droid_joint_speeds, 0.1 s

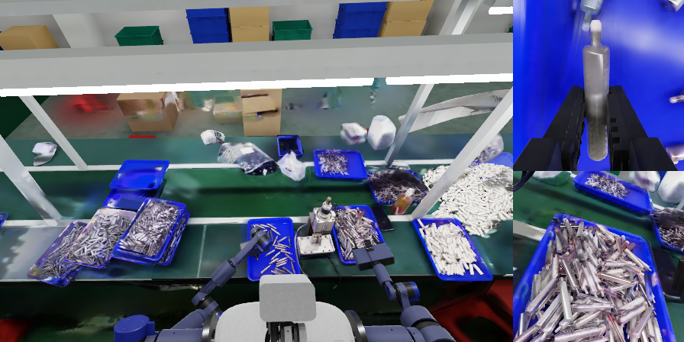R joints -123 65 116 -144 27 46 -7, 456 -439 194, 93 -2 -36, 9 -95 28, 82. L joints 51 111 -46 -67 -11 107 -65, 460 83 43, 6 2 -100, 27 -96 0, 10. Camera -92 42 1310, 67 2 -74, -1 -100 -3

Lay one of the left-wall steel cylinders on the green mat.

[0.00, 0.00, 0.00, 0.00, 0.00, 0.00, 0.00, 0.00, -0.06, 0.02, -0.03, -0.06, -0.02, 0.12, -0.01, 1.00]
